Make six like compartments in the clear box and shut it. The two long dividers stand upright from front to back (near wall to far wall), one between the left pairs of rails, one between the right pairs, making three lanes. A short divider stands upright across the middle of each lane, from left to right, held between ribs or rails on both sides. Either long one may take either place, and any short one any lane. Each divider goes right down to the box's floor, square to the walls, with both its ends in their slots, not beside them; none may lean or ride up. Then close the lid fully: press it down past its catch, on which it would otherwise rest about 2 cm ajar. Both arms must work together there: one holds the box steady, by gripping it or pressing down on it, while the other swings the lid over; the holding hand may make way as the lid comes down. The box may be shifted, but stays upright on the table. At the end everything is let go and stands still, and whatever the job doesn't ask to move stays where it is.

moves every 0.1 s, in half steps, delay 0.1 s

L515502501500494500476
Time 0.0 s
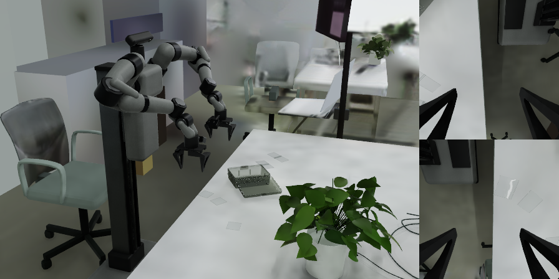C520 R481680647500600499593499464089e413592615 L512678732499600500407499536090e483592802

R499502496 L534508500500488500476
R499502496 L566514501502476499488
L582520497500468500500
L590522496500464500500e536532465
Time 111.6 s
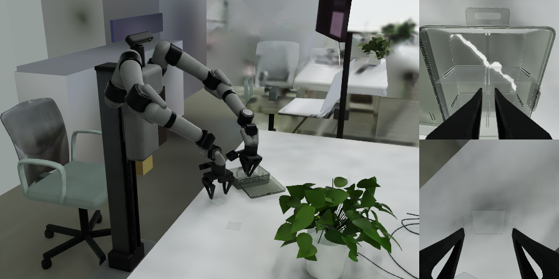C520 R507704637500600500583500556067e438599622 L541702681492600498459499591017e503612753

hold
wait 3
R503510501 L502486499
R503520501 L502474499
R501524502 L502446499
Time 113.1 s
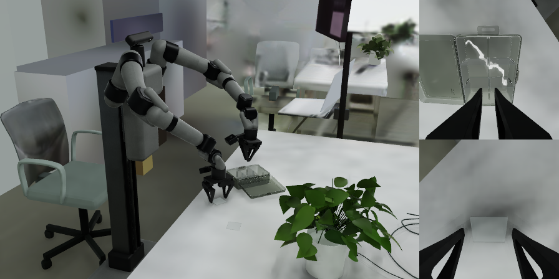C520 R507708637500600500583500556067e439602622 L540684680492600498460499592017e504602758

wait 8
R498502501
R498504501
R498506501
R498508501
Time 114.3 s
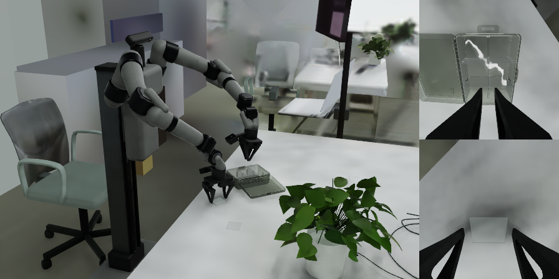C520 R507709637499600500583501556067e439602622 L540683681492600497460499592017e504601758

R500504500
hold
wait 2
R500502500
R500504500
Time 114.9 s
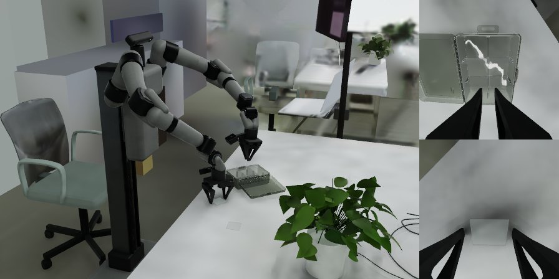C520 R507709637499600500583500556067e440603622 L540683681492600497460499592017e504601758

R500504500
hold
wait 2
R500502500500502500475
R500504500500502500475
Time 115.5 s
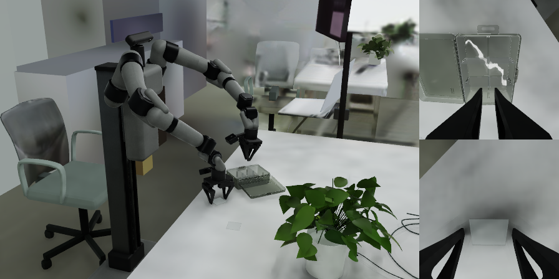C520 R507709637500600500583500556056e440603622 L540683681492600497460499592017e504601758

R497504499500500500487
R497502499
R497502499
hold
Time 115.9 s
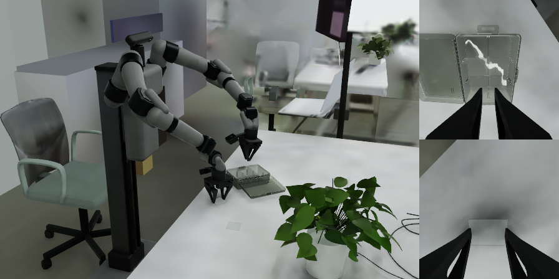C520 R507709637500600500583500556047e439602622 L540683681492600497460499592017e504601758

R497502499500500500506
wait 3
R500478500 L500500500500500500507
R500456500 L499500498500500500507
R503410503502500499500 L493492498493502494500
R506374500502502499500 L485482499488504490500
R516384520518504502500 L473464502475508479500
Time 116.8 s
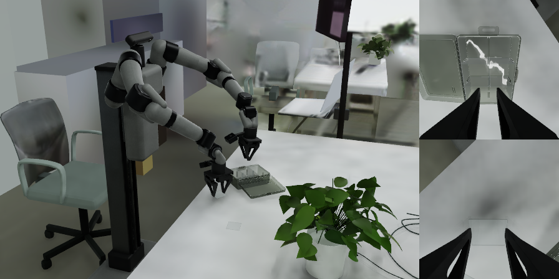C520 R507696638500600502583499555047e437597621 L538681680495600493461504592024e503599762

R525410544534506505500 L463452505469510473500
R530440557541506506500 L459444511465512470500
R529456560543506507500 L465442509464510466500
R530462570546506509500 L464444511464510466500
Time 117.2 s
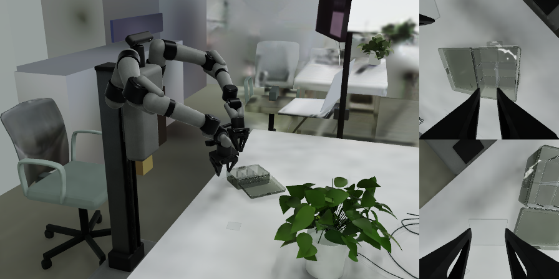C520 R513682646499597525586488549047e436593621 L530672679510595472470530591024e499592774

R530460574548506508500 L460444508465510468500
R531458572547506506500 L462442508465510468500
R529458568545506507500 L462440506465510468500
R527464561541504506500 L476474487472508476500
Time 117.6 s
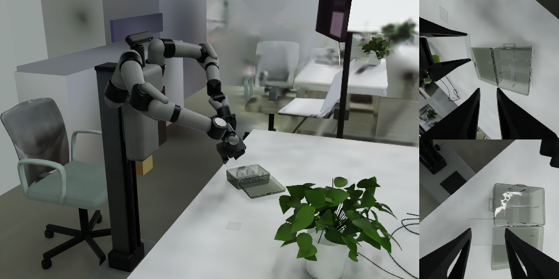C520 R520673661497580559590476536047e441600622 L521658680529578445489560579024e493587786

R522468554534502505500 L495508470481506484500
R514478538523500504500 L505526468490504491500
R507484525515498501500 L494530472496504500500
R504490511506498500500 L498514484
